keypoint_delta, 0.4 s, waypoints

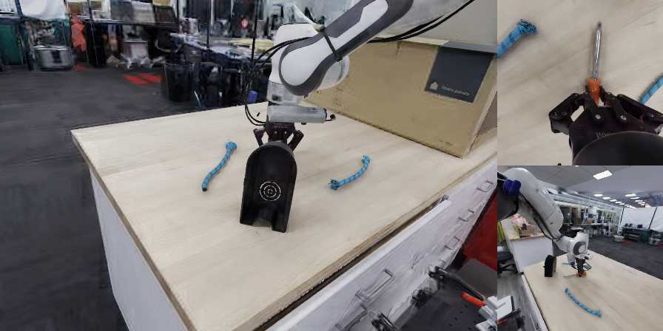R 105 372 740, -1 100 -2, -99 -1 -16, 29. Camera 390, 4 47 88, 100 -9 0

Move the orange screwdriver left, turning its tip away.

R501467500472500494530500504
